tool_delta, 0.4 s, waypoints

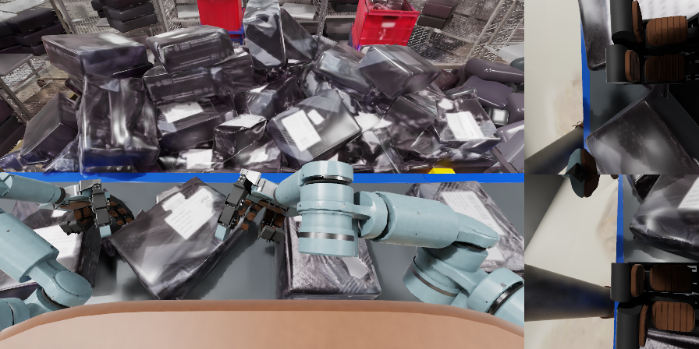R -55 473 250, -51 36 -78, -14 -93 -33, 144, tips -79 -43 124, -126 -205 90, -99 -215 89, -14 -82 62, 5 -92 53. L -403 582 318, 37 47 -80, -28 88 38, 147, tips -81 47 121, -118 211 86, -92 223 82, -12 83 62, 8 92 53. Base. Head 0 49. Camera 723, 0 75 66, 100 0 0

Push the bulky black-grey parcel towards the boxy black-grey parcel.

R517490500511517499501t500500500i500499499m501501501r500500499l500500500 L500500500500500500499t500500500i500500500m500500500l500500500 B500500500
